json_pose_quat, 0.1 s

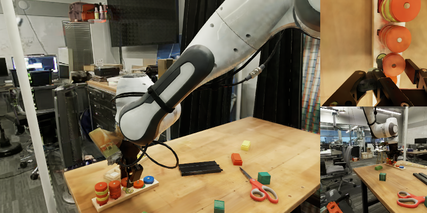R 636 116 51, 16 2 -99, 98 -15 16, 35. Camera 123 459 447, 70 -67 -25, -70 -71 -2
{"arm": {"position": [0.636, 0.116, 0.051], "rotation": [0.046, 0.755, 0.650, 0.069], "gripper": 0.035}}

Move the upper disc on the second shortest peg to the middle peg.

{"arm": {"position": [0.635, 0.116, 0.042], "rotation": [0.023, 0.760, 0.649, 0.037], "gripper": 0.000}}
